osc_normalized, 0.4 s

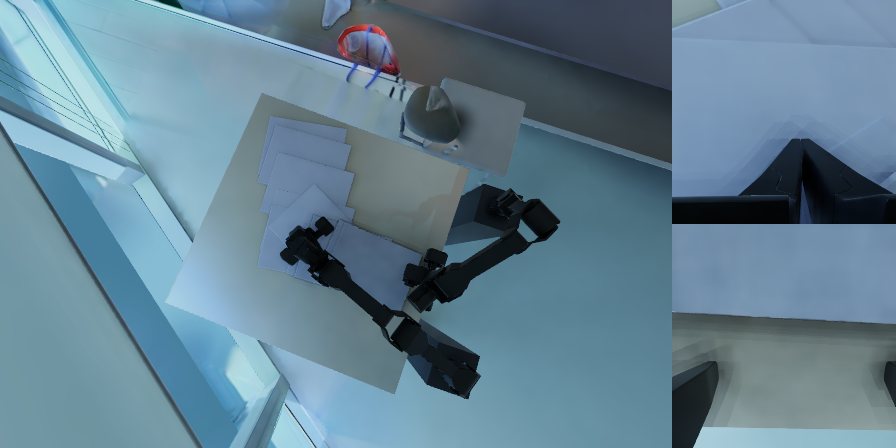R 181 32 13, 0 1 -100, -2 -100 -1, 81. L 619 8 18, 59 -47 -66, -51 -85 15, 0. Camera 470 81 1070, 4 -12 -99, -95 -32 0

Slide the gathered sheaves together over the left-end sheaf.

[0.063, -0.002, 0.007, -0.006, -0.004, -0.011, -0.90, -0.023, -0.010, 0.006, 0.027, 0.039, -0.008, 1.00]
